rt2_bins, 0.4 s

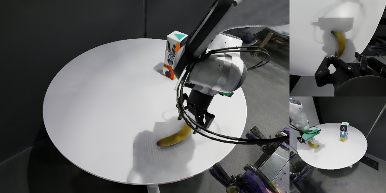R 454 67 88, 0 27 -96, -100 5 1, 72. Camera 215 473 679, 55 -45 -70, -64 -77 1

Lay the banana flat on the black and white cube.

0 128 131 110 127 127 126 37
